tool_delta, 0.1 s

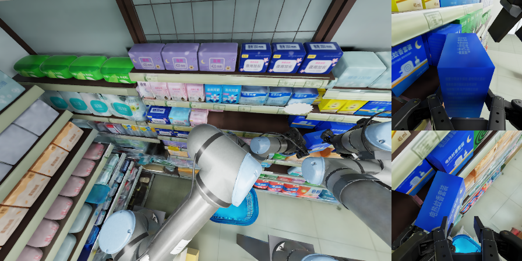R 530 626 294, 27 90 35, 52 17 -83, 45. L 494 711 348, 91 39 17, 18 0 -98, 63. Camera 765, -8 83 55, 100 10 0

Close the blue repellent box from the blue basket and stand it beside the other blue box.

R505504504507510489499 L497487505499500500460
